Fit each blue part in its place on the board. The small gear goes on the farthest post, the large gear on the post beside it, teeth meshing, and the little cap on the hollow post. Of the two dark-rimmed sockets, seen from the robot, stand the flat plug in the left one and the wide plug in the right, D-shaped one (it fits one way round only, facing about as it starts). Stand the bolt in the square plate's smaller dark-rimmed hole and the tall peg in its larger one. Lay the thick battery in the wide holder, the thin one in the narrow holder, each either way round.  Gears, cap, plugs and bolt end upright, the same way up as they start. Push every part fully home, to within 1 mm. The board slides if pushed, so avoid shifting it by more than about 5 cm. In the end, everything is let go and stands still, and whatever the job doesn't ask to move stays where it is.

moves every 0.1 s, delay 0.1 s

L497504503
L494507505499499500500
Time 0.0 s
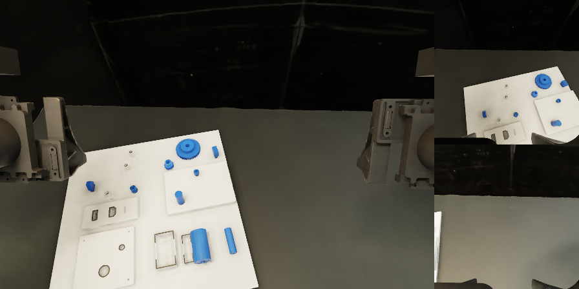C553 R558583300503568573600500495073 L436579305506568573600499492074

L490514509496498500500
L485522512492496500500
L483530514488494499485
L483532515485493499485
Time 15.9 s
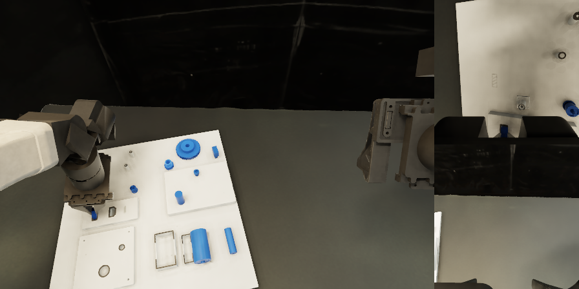C553 R558583300503568573600500495073 L429628303472595514595526517007

L499500500515501480494
L499500500517501478494
L500499500511502485494
L501496501507503493494
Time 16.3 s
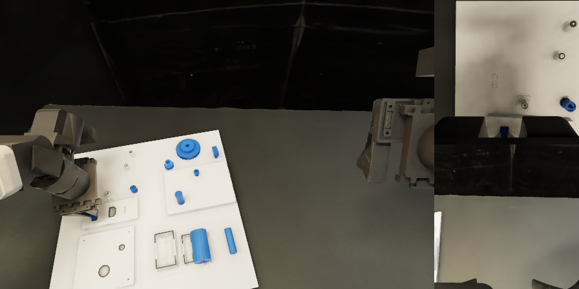C553 R558583300503568573600500495073 L428629302491596528598504521007

L501497501502503499494
L500499500
L500500501
L500502500
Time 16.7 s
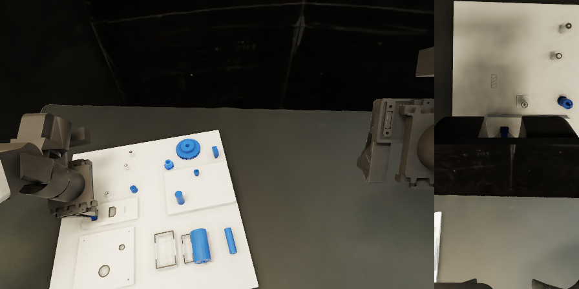C553 R558583300503568573600500495073 L428629302495595530598499520007

hold
hold
hold
hold
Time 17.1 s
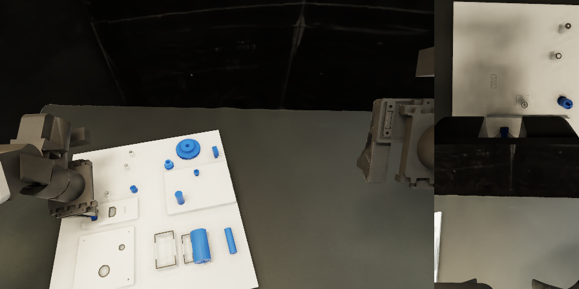C553 R558583300503568573600500495073 L428629302495595531598499519007

L501501500501501500517
L500500500501501500517
L500500500501501500516
L495500497499500503500
L494494497500499504500
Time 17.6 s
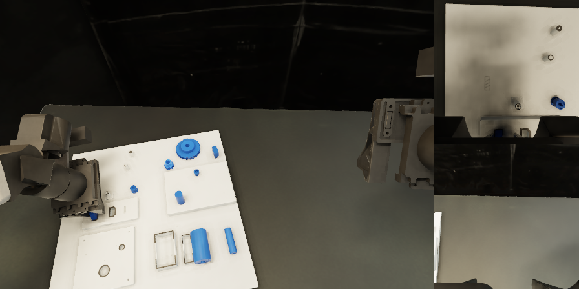C553 R558583300503568573600500495073 L430629304498594533598495518025

L494488496500499504500
L495484495500499504500
L495481494500499504500
L495472493500499504500
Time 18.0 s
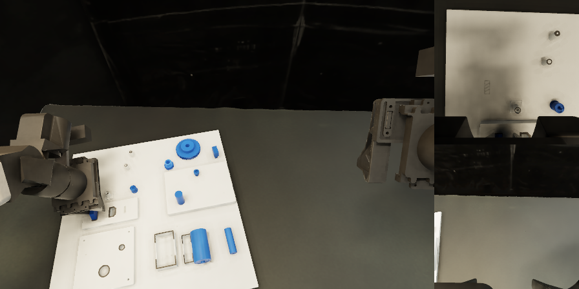C553 R558583300503568573600500495073 L430629305498594535598495518024

L494463493500499504500
L504461499498502504500
L514463503495506503500
L525475504491509504500
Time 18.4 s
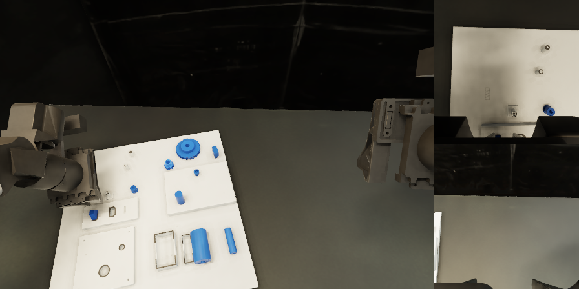C553 R558583300503568573600500495073 L430623309498591540598494517024

L530490499486511504500
L523502489483509504500
L516506483482507505500
L510503483484506505500
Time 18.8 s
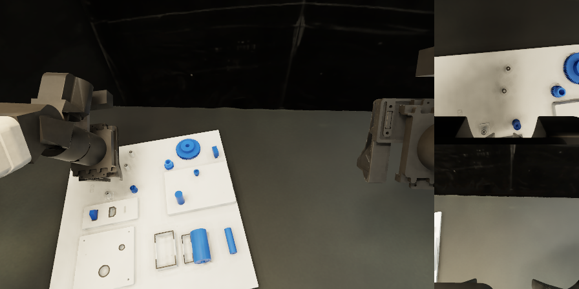C553 R558583300503568573600500495073 L441619318503591540600494506024

L509500486487506505500
L507498484488505505500
L504501482488505505500
L501503481488504505500
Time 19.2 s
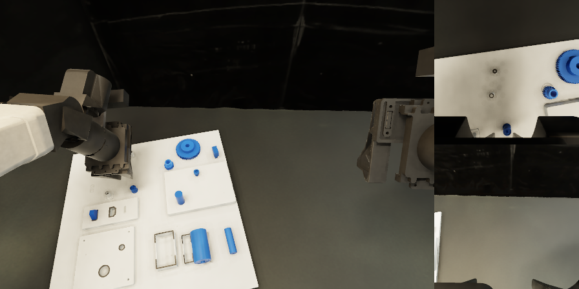C553 R558583300503568573600500495073 L445621320504593537600495502024

L500504481488503505500
L500504481488503505500
L500502482489503505500
L499499482490503505500
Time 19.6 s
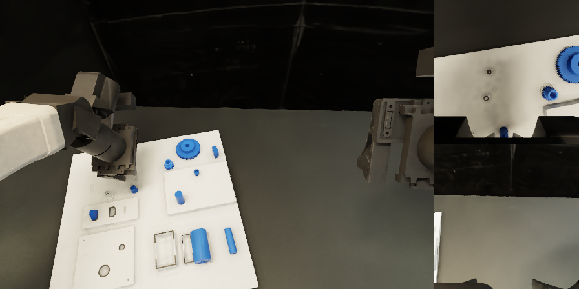C553 R558583300503568573600500495073 L446624321504594534600495500024

L498499481490502505500
L497499480490502505500
L496498480490502504500
L496497481490502504500
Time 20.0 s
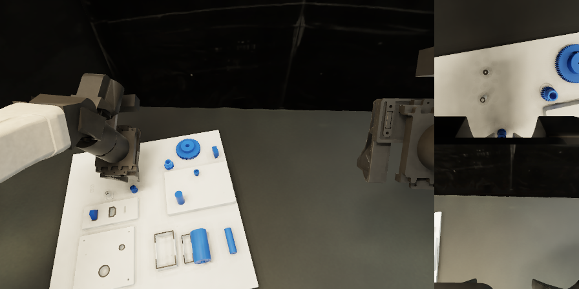C553 R558583300503568573600500495073 L447625321504594533600496499024

L496496481491502504500
L495496481491502505500
L495495481491501505500
L495495481491501505500
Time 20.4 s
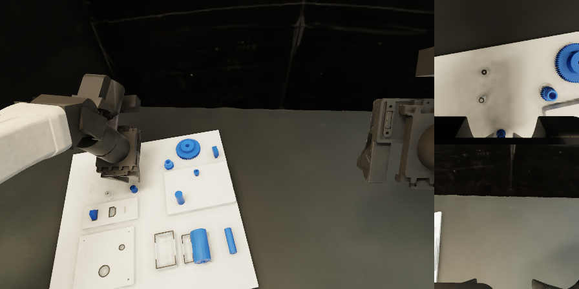C553 R558583300503568573600500495073 L447625321505595532600495499024

L495496481491501505500
L495499480491501504500
L494502480491500504500
L494503483493500504500
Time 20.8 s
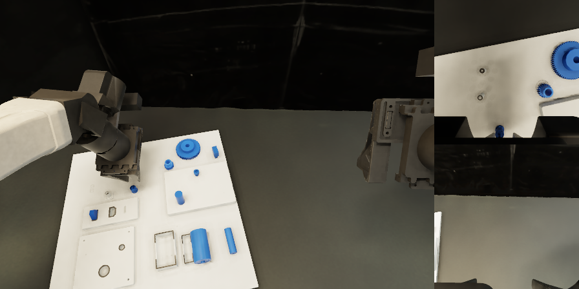C553 R558583300503568573600500495073 L448624319505595530600496497024

L495502488495499503500
L497501493497499502500
L498500497
hold
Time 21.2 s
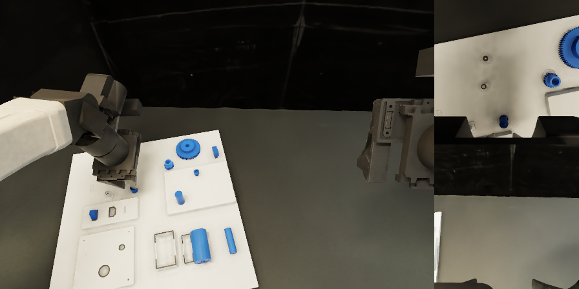C553 R558583300503568573600500495073 L446624316502597525600499497024

hold
L501500502
L501500502
L501500502
L501500502
L501500502
L501500502
L501500502
L501500502
L501505504
L501508505
L501509505
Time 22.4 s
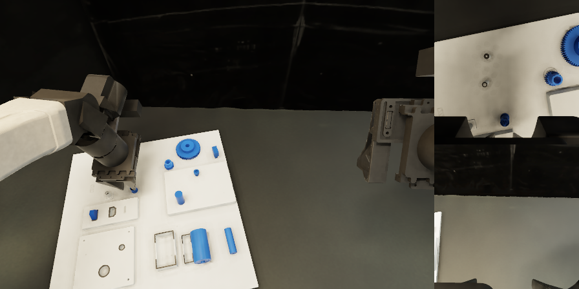C553 R558583300503568573600500495073 L446625315501597524600499497024

L501509505
L501509505
L501511505
L501511504
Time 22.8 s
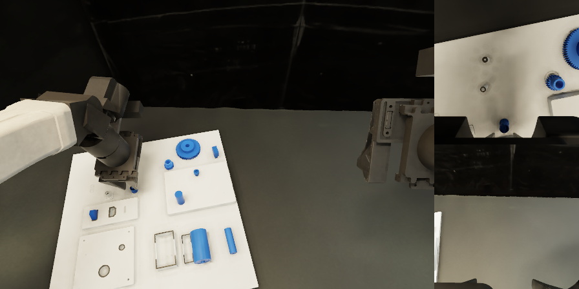C553 R558583300503568573600500495073 L446627317501597524600499497024

L500511503
L500510503
L500509502
L500507500
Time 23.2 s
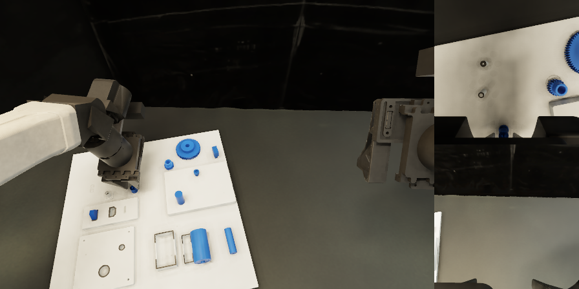C553 R558583300503568573600500495073 L447629318501597525600499497024

L500506499
L499505499
L499505498
L499505498
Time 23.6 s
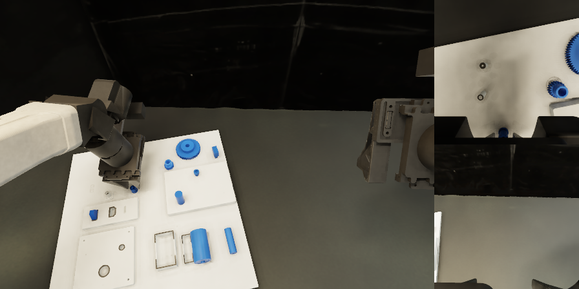C553 R558583300503568573600500495073 L447629318501597525600499497024

L499505497
L499504497
L499502498
hold
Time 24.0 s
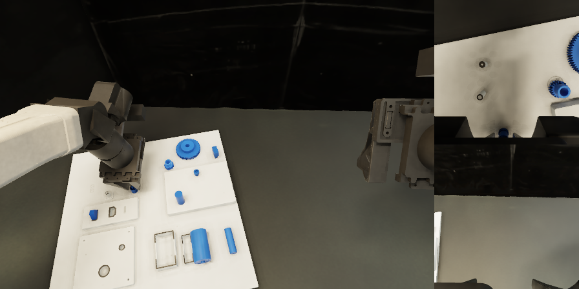C553 R558583300503568573600500495073 L447630318501597525600499497024

hold
L500501499500501500482
L500501499500501500482
L500500499500501500494
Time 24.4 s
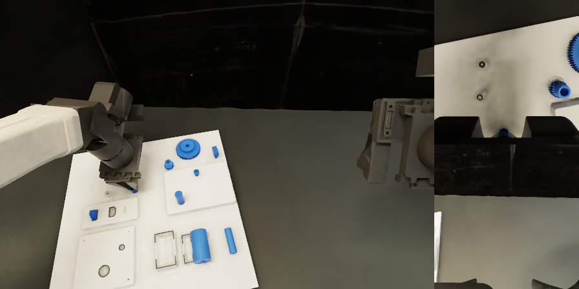C553 R558583300503568573600500495073 L447630318501597525600499497011

hold
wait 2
L501491501501500499490
L501482502
L499473501502500500490
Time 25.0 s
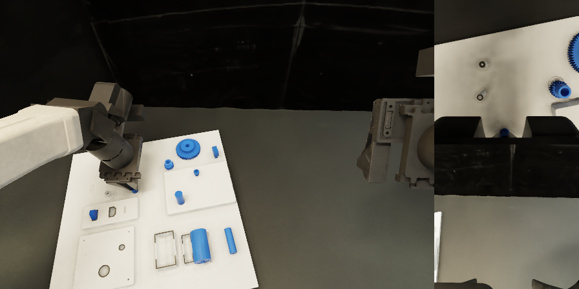C553 R558583300503568573600500495073 L447630318501597525600499498011

L496464501503499502490
L486463499504498506490
L476463498505496510490
L478468498505496509490
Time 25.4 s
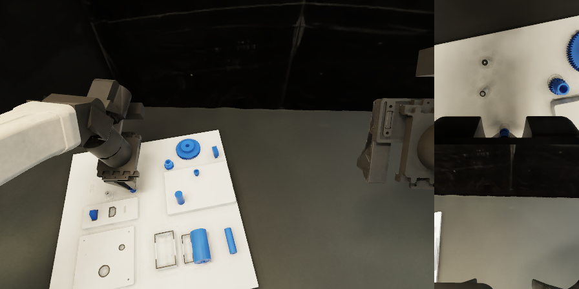C553 R558583300503568573600500495073 L446627317499597525600501498011

L474475497504495511490
L472482495503495511490
L473485493503495511490
L476488493502495509490
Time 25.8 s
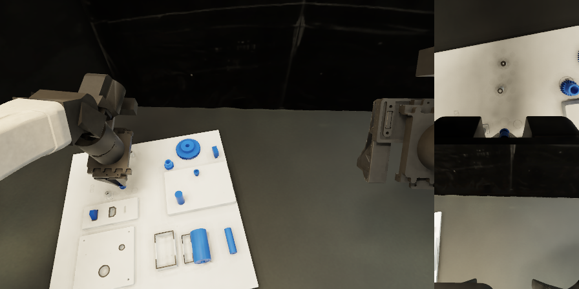C553 R558583300503568573600500495073 L441624317491596527600509501011

L480489497503496508490
L482489500504497507490
L484490501504497506490
L487490502504498505490
